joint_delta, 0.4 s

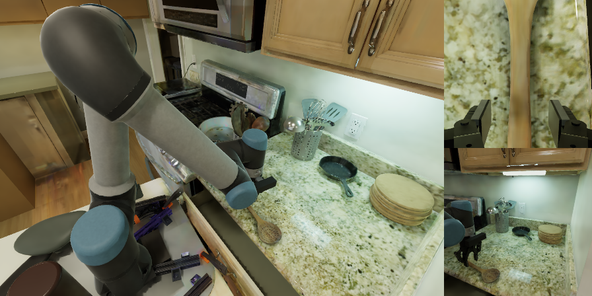R joints -201 -77 130 -143 -90 79, 453 -29 37, 0 0 -100, -99 16 0, 45. Camera 72 -381 664, 47 65 -59, 81 -59 0

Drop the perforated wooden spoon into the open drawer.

R496511505488500497499
